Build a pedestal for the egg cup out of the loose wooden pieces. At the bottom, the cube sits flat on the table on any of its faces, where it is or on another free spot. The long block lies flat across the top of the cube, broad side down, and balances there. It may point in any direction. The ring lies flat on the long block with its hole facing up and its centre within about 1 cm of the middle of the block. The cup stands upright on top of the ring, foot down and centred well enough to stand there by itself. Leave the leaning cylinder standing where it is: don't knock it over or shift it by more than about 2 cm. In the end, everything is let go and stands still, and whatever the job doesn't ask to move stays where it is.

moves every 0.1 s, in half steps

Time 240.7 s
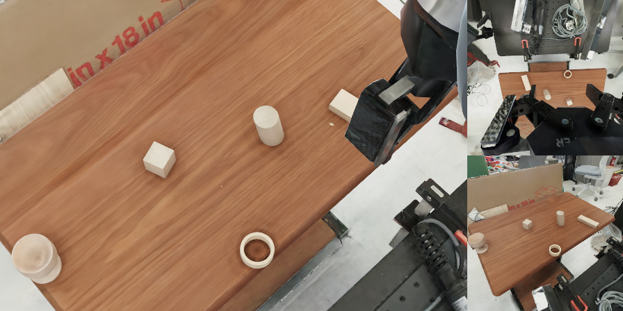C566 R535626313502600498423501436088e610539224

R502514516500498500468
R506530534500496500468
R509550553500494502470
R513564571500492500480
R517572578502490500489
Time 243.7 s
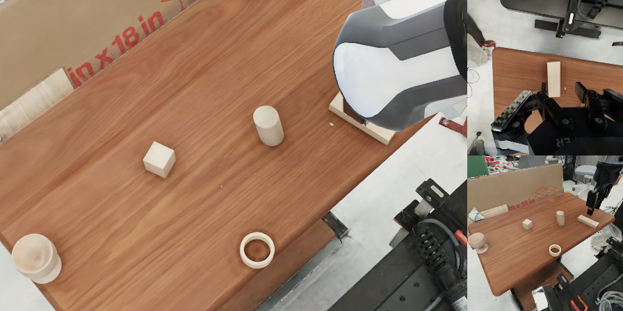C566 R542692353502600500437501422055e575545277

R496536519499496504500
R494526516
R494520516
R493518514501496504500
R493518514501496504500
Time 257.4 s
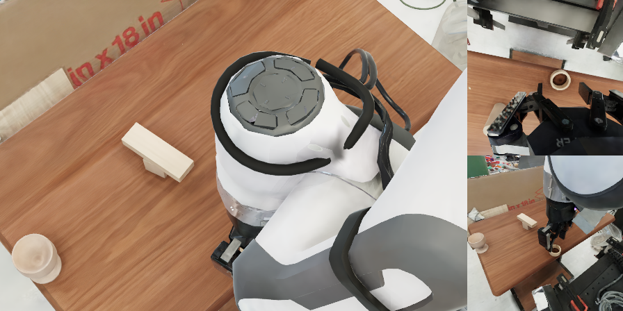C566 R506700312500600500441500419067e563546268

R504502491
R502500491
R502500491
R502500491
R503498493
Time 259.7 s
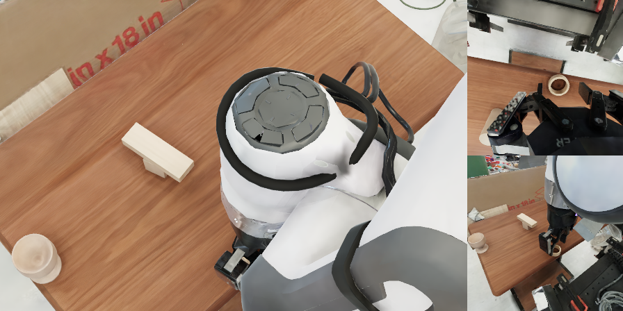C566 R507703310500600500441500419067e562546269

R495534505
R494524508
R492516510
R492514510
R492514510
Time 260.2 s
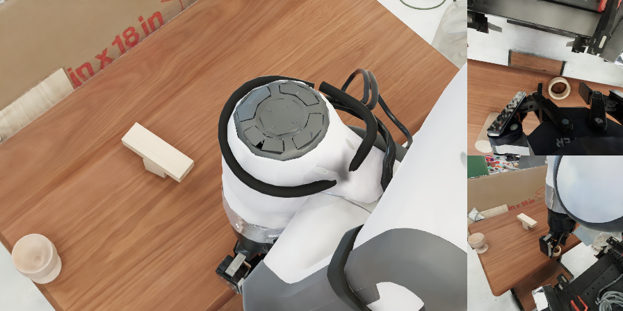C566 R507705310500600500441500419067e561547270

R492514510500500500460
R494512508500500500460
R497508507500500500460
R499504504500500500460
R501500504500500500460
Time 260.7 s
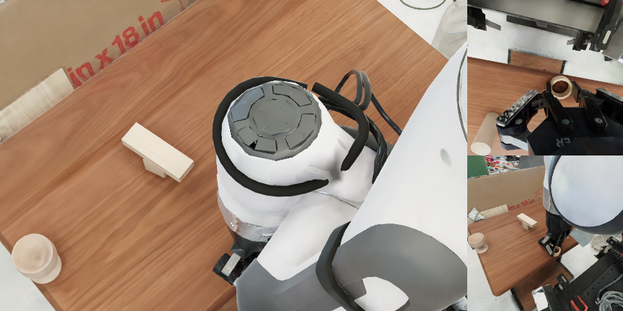C566 R506707311500600500441500419040e559549272

R502498501500500500461
R502498501500500500461
R504498499500500500461
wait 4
R500476500
R500454502
R473426527
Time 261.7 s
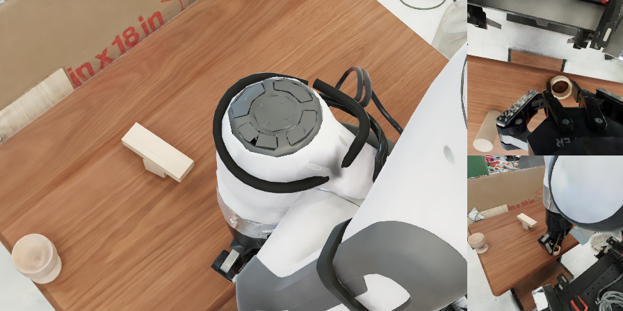C566 R505705312499600501440500420040e560548271

R450404549
R436408560
R433422563
R436440558495498497490
R453464538495496495490
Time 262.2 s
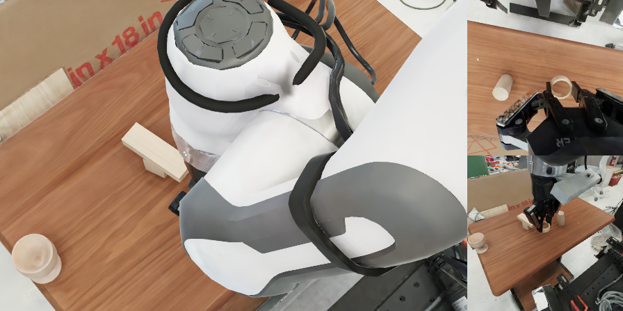C566 R494691324498600503439501421040e563546270

R450478539493496496490
R442486542493496496490
R434490551493496497490
R444494540493496497490
R447504535493496497490
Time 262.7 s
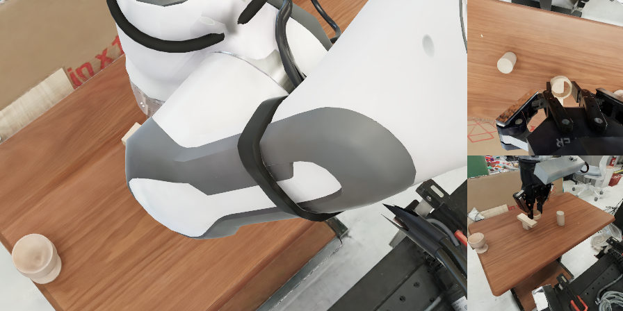C566 R486687334499600503439502420040e559549273

R451512528493496496490
R453516526493496497490
R458516522493496497490
R463514517493496497490
R471510509493496497490
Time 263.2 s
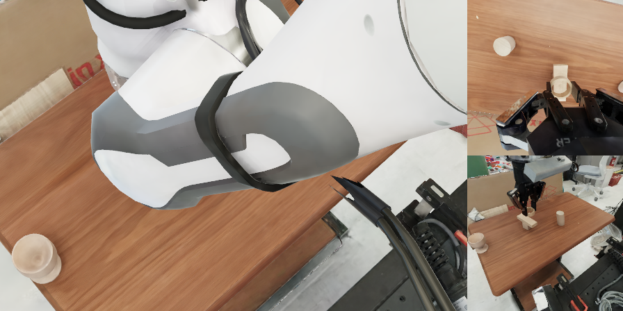C566 R479689340499600503439502421040e555554277

R478510503493496497490
R483514498493496497490
R486516495491496498490
R488518495491496498490
R486520495493496497490
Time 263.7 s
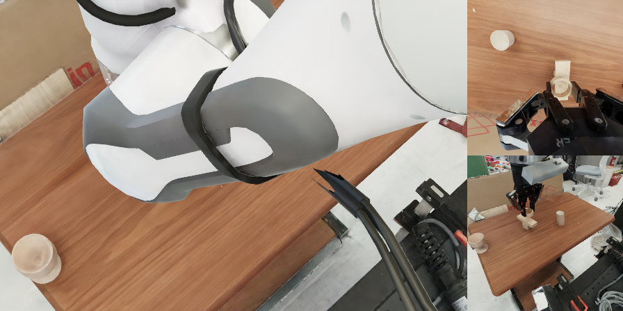C566 R478691342499600503439502421040e553556279

R486516491493496497490
R487510489493496497490
R487504489494496499490
R489500488494496499490
R489498488494496499490
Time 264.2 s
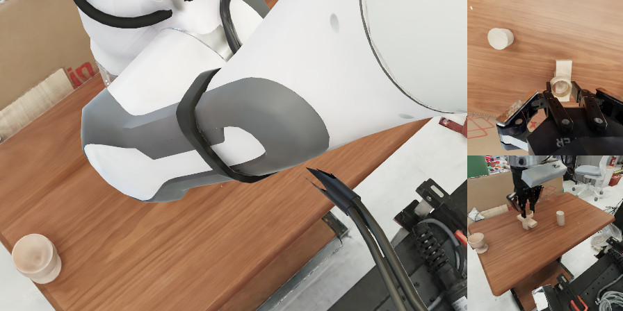C566 R478693342500600503439502420040e552558280

R489500488494496499490
R491500488494496499490
R494502491
R497502495
hold
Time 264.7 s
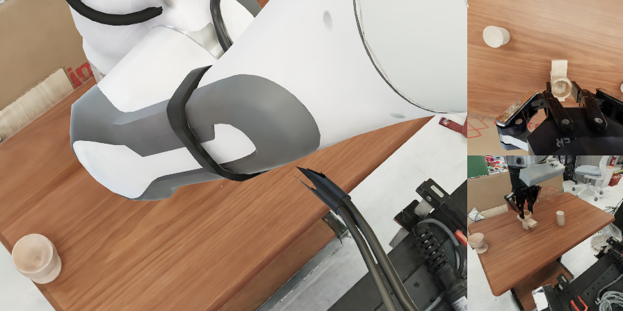C566 R476693340500600500441500419040e551558280

hold
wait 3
R500504500
R502512500
R502516500
R500520500
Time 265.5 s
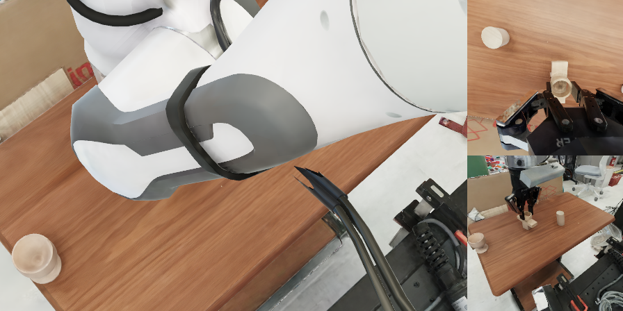C566 R477694340501600499441500419040e551559280

R498514500
R497510503
R495504503
R495502505
R495500505
R495502505
R495502503
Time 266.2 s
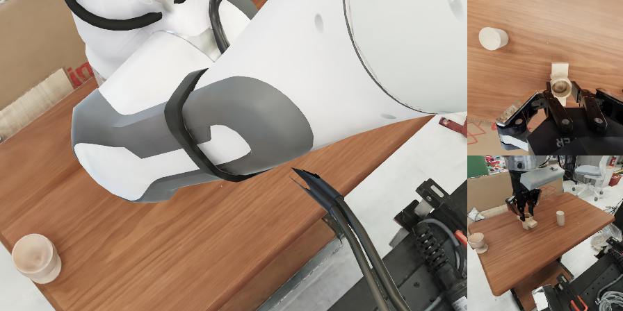C566 R477695340501600499441500419040e550559281

R495502503
R497502503
hold
R500502500500502500523
R502500500500502500523
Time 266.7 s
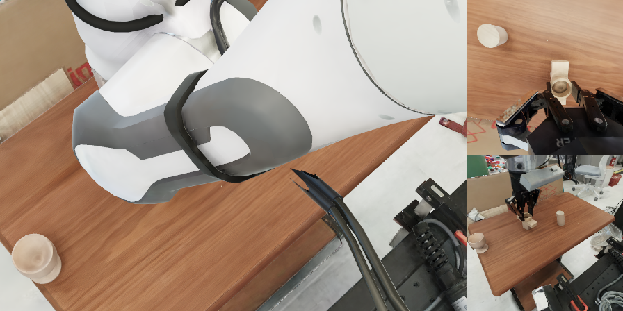C566 R476696340500600499441500419043e550560281

R502500500500502500523
R502498500500502500517
R499476496500502500508
R497454495
R478442475
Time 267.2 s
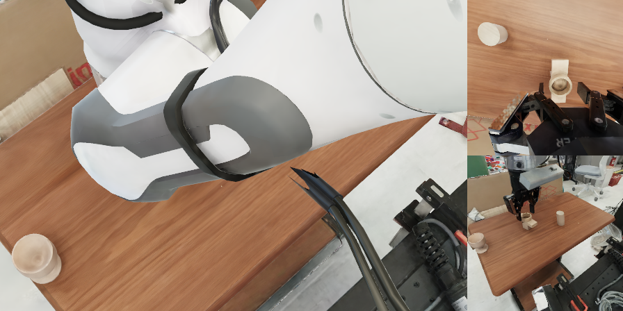C566 R475694341499600500441499419063e550559280

R462438452
R451440431
R463454439499502494500
R462464437499502494500
R461472439498502492500
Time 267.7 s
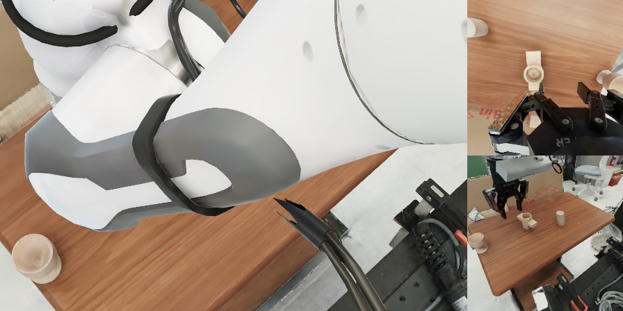C566 R465687331497600500441498419063e550557276

R456476434498502492500
R465478447498502492500
R460486446500502492511
R456492445500502492511
R448496438500502492509
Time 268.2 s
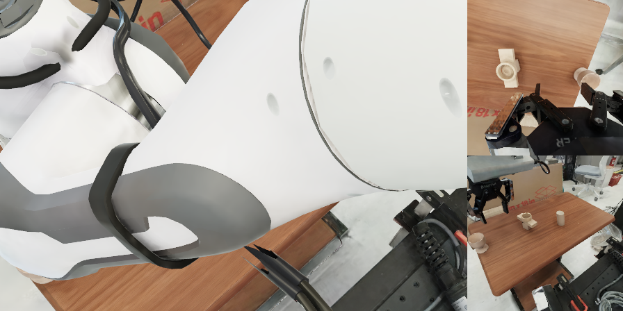C566 R455684320497600499441497419074e547557273

R455500451502502491500
R461508458502502491500
R467512467502502491500
R471514472502502491500
R476512475502502491500
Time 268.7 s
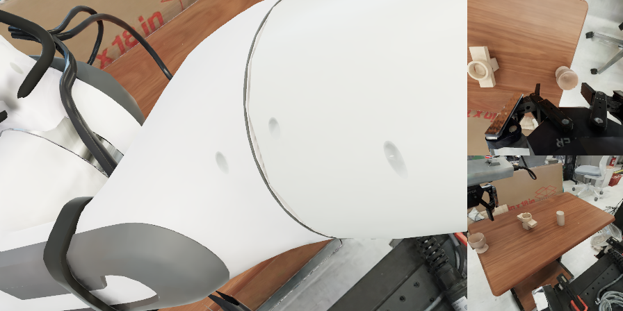C566 R447686311496600498441496419074e543560271

R479510480504502491500
R487506487504502491500
R494508491504500491500
R497510495502500491500
R499512496502500491500
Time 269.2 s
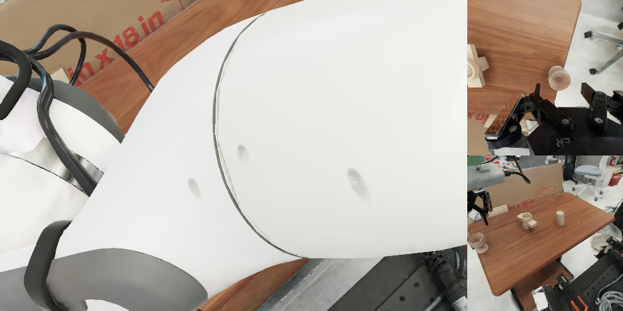C566 R443688308497600498441497419074e540562270

R499514496502502491500
R499516494504502491500
R499512494504502493500
R499506496504500493500
R500502500504500493500
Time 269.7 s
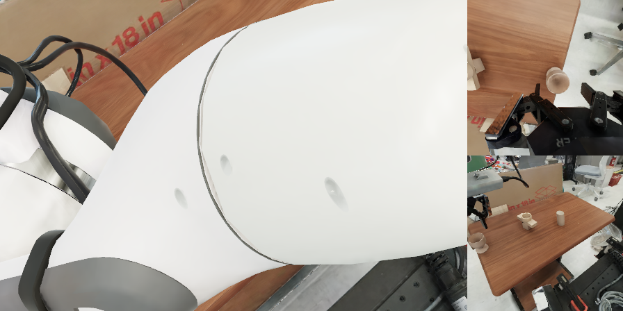C566 R443691307497600498441497419074e539563270

R503498503505500495500
R503498503504500493500
R505498503504500493500
R504498501503502493500
hold
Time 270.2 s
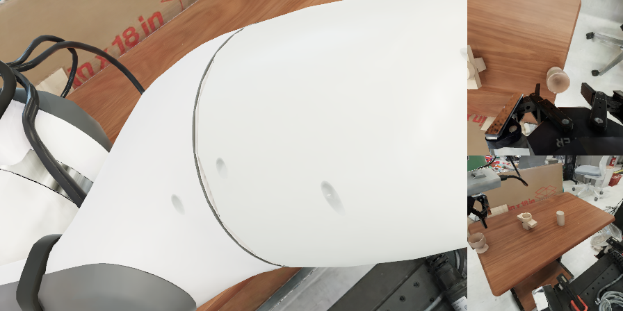C566 R443690307499600499441499419074e539564270

hold
R503502503
hold
hold
hold
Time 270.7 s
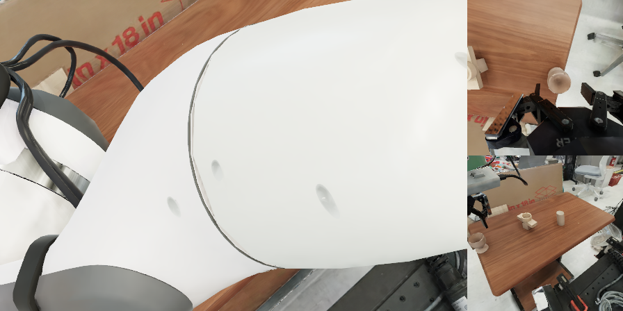C566 R443691307501600500440500420074e538564270

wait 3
R500518498
R500540498
R500554500
R496560501
R491544504
R487526505501500506500
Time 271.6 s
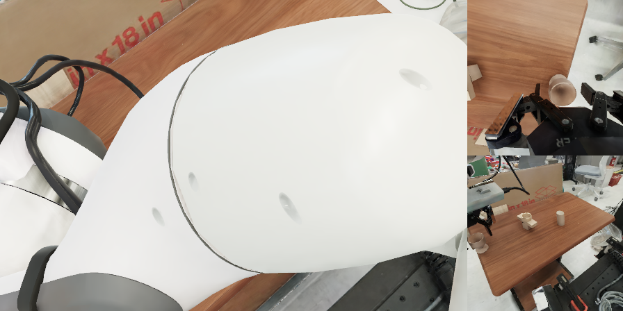C566 R445699307503600499440501420074e536567271

R487510505504500507500
R487500505504500507500
R489498505504500507500
R491500504501500506500
R495500503501500504460
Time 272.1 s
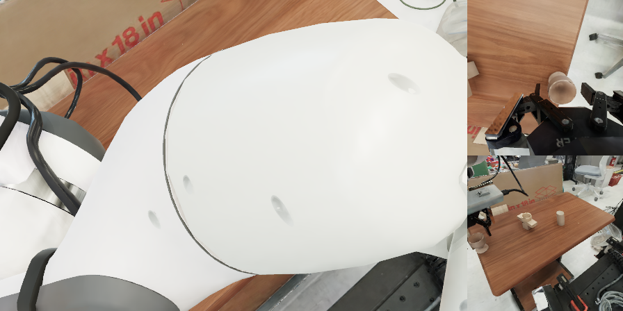C566 R443699307501600500440500420073e535568271

R498502500500500502460
R500502500500500502460
R502502500500500502460
R504502499500500500460
R505502497500500500460
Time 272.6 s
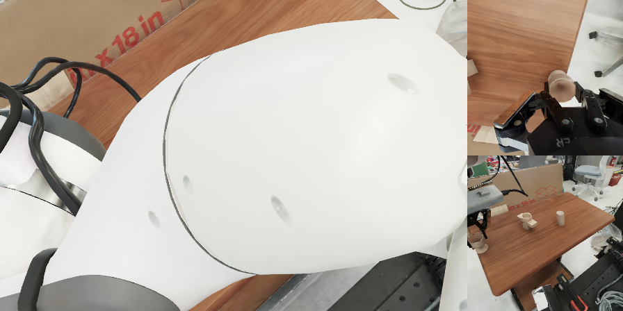C566 R442699307500600500440500420047e535568271

R505502497500500500460
R505502497500500500460
R505502497
R505502497
R505502497
R505502497
R506482499
R506464499
R525434517
R546404536
R567402550
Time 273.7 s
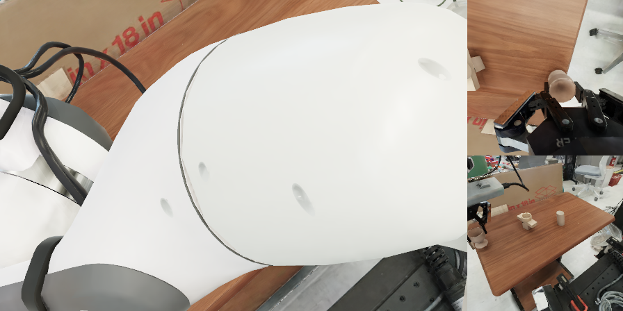C566 R443693311498600502439500420047e538565271

R583410556497498497490
R586424551495496495490
R588440549495494495490
R585450546495494495490
R582454542493494496490
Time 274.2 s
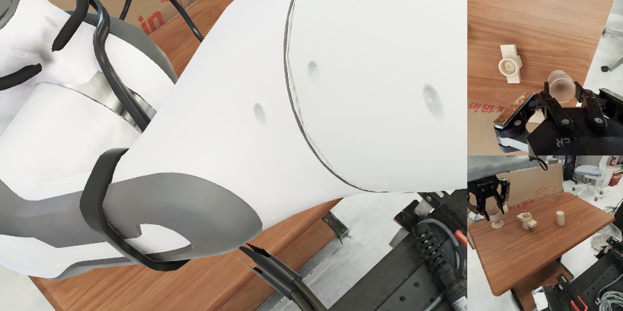C566 R456683325499600503439502421047e547558273

R582460544493494496490
R580462545493494496490
R576466542491496498490
R557470523491496498490
R549478515491496498490
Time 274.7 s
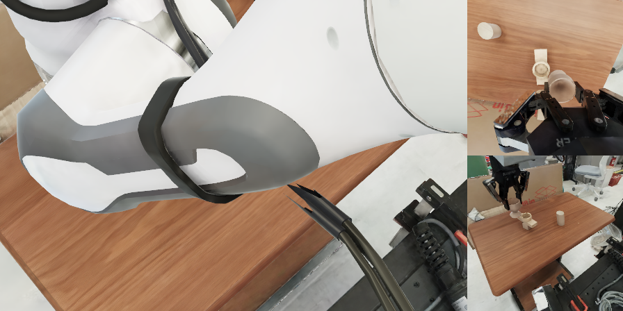C566 R468680336500600503439503421047e552554275

R541484509491496498490
R539486507492494500490
R535486508492496500490
R530484507492496500490
R523484503494496501490
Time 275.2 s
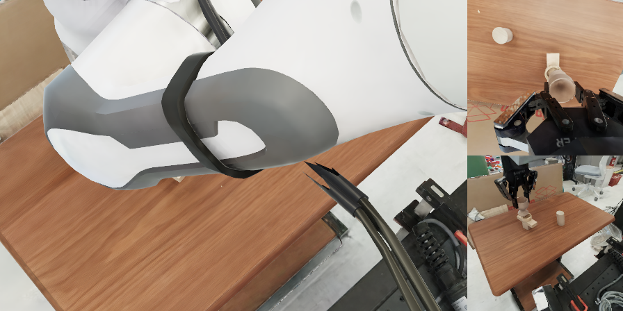C566 R473681340501600503439503421047e554554276

R516488498494496501490
R513492495494496501490
R511494495494496501490
R510498498495496503490
R508498500495496503490
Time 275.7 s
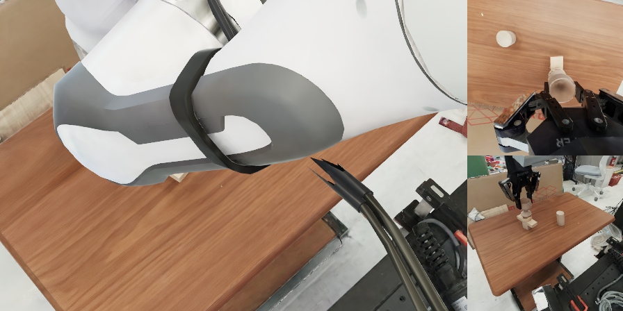C566 R476682341502600502439503421047e554554277

R506496499495496503490
R501492498495496503490
R497490497495496505490
R497490497495496505490
R497490497495496505490
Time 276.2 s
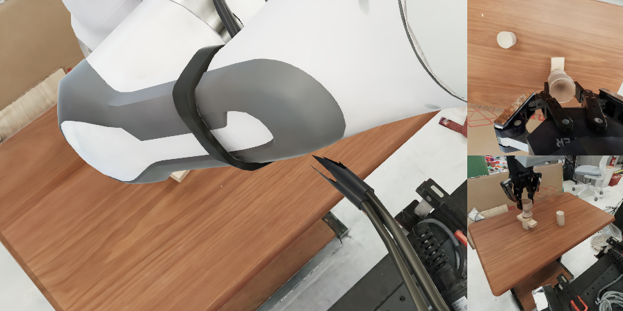C566 R477683341502600501439502421047e555554277

R498490499497496503490
R500490498
R497492497
R499494494
R499496494
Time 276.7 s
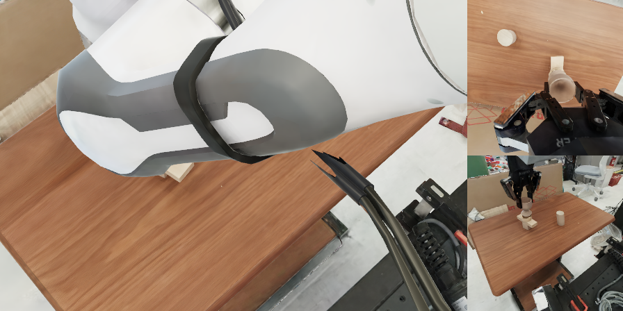C566 R476682341500600500441500419047e555554277

R501498496
R503500497
R504502499
R504502499
R503500497
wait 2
R502506500
R500512500
R500516500
R499520502
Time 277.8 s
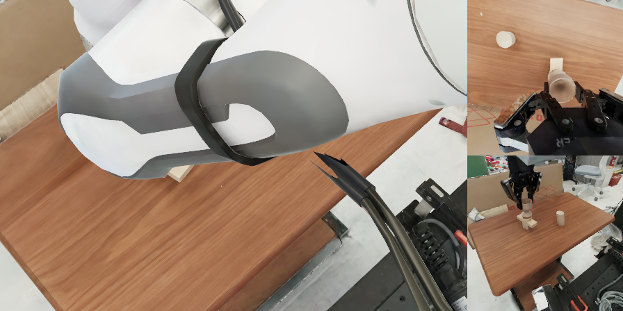C566 R477682340500600500441500419047e555553277

R497518503
R493516506
R492514508
R492512508
R492512508
R492512508
R492512508
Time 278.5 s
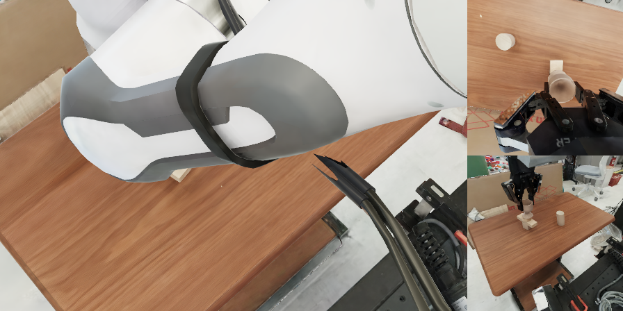C566 R477684339501600499441500419047e555554277

R490510509
R490506511
R490502509
R493502506500500502523
R497502503500500500523
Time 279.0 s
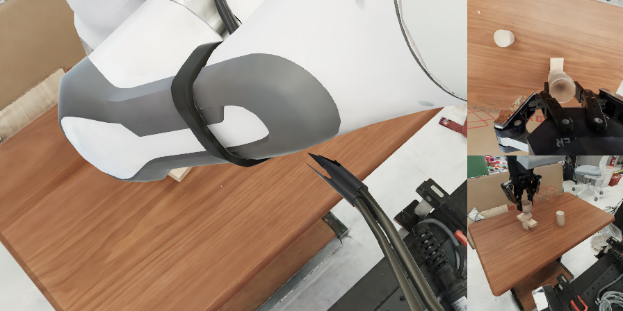C566 R476684340500600500441500419047e554555278

R499502502500500500523
R500500500500500500517
R502484500500500500508
R502466500
R501436498
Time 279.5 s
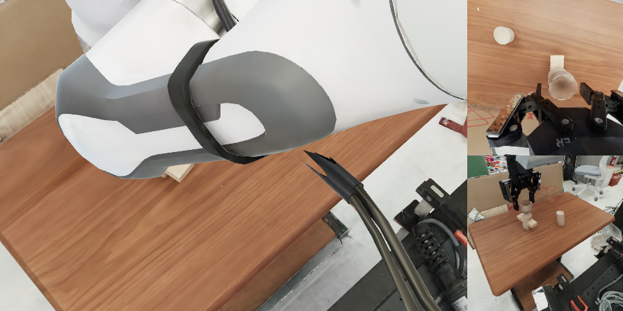C566 R475684342499600500441500420070e554555278

R507410494
R514396489
R517394484
R520410481
R520430481
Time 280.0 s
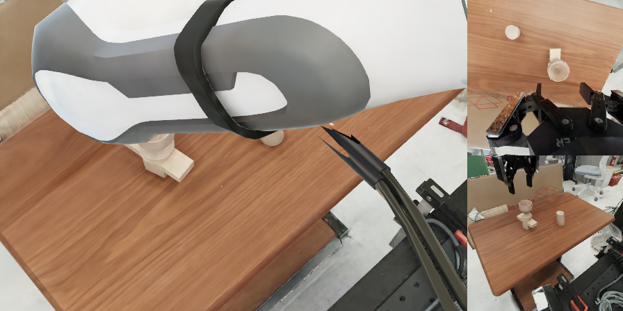C566 R474669343498600502441500420070e558550274

R520456481
R519474483495500495500
R519486483495500495500
R517488484495500495500
R517488484
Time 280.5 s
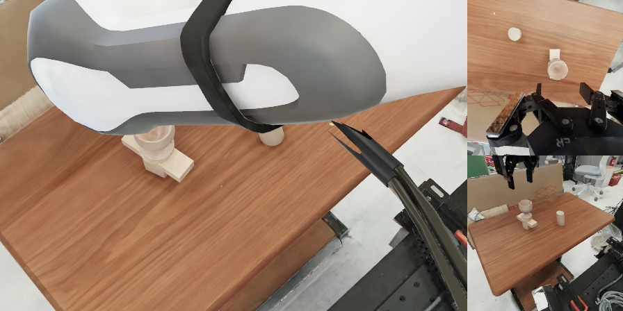C566 R474666342499600501441500420070e560549273

R515488484
R513488487
R508488490
R505492495
R503496497
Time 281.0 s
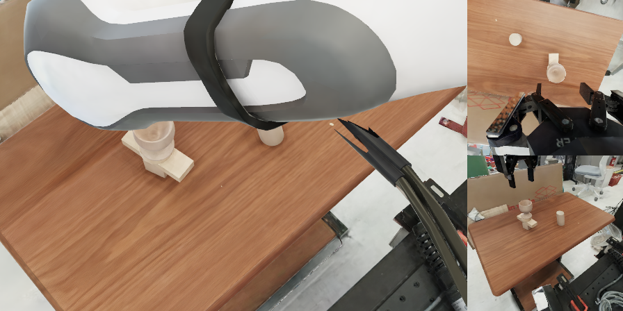C566 R476664341500600499440500420070e560548272

hold
R501504498
R501504498
R501504498
hold
hold
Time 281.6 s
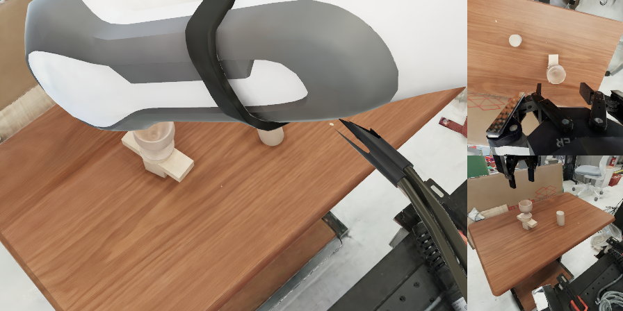C566 R476664340501600499440500420070e561548272

hold
hold
hold
hold
hold
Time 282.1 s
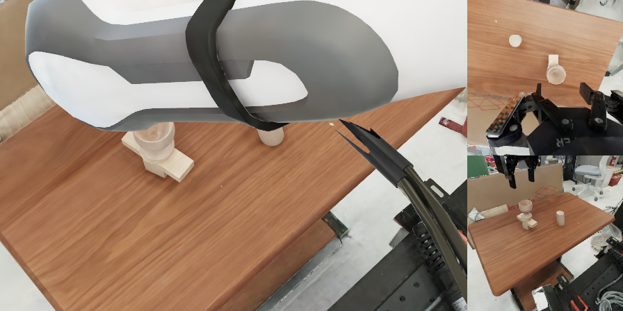C566 R476664340501600499441500420070e561548272

hold
hold
hold
hold
hold
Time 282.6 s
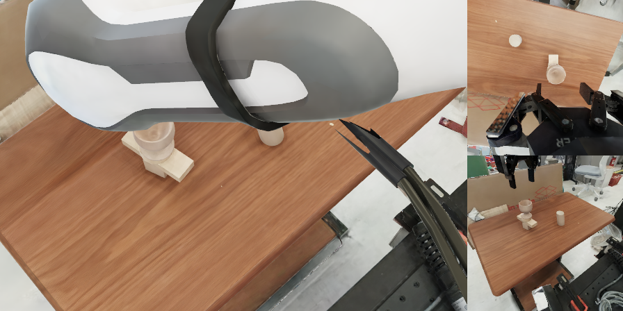C566 R476664340501600499441500420070e561548272

done
